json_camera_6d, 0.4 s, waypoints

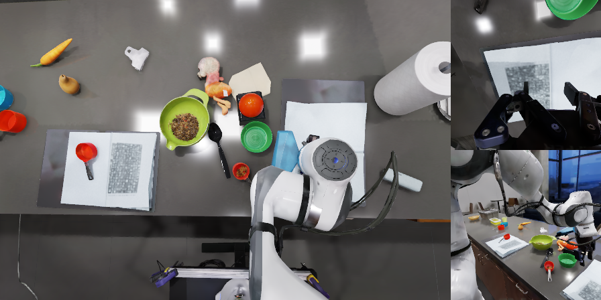R 254 32 703, 21 5 98, 19 -98 1, 64. Camera 867, -6 -13 -99
{"arm": {"position": [0.254, 0.032, 0.703], "rotation": [-0.961, -0.179, 0.211, 0.186, -0.983, 0.012], "gripper": 0.064}}

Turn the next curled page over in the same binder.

{"arm": {"position": [0.250, 0.094, 0.714], "rotation": [-0.946, -0.262, 0.189, 0.236, -0.960, -0.151], "gripper": 0.057}}
